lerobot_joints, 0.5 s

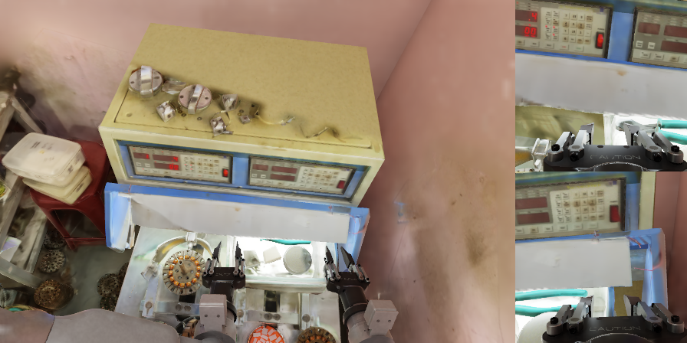R joints -95 -28 60 122 122 -1 28, 585 -205 257, 86 22 -46, 21 -97 -8, 39. L joints 108 74 -87 -123 -150 -39 -77, 533 49 258, 88 14 -45, 20 -97 9, 39. Camera 298 -23 979, 54 6 -84, 22 -97 7
{"right_j1.pos": -94.5, "right_j2.pos": -27.6, "right_j3.pos": 60.0, "right_j4.pos": 122.4, "right_j5.pos": 121.9, "right_j6.pos": -1.0, "right_j7.pos": 28.2, "right_grip.pos": 38, "left_j1.pos": 108.3, "left_j2.pos": 74.3, "left_j3.pos": -86.7, "left_j4.pos": -122.8, "left_j5.pos": -150.0, "left_j6.pos": -39.3, "left_j7.pos": -77.5, "left_grip.pos": 38}

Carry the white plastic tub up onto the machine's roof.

{"right_j1.pos": -96.9, "right_j2.pos": -29.2, "right_j3.pos": 60.4, "right_j4.pos": 120.9, "right_j5.pos": 121.7, "right_j6.pos": 0.8, "right_j7.pos": 27.5, "right_grip.pos": 38, "left_j1.pos": 110.6, "left_j2.pos": 73.7, "left_j3.pos": -86.6, "left_j4.pos": -121.8, "left_j5.pos": -147.7, "left_j6.pos": -38.9, "left_j7.pos": -77.8, "left_grip.pos": 38}
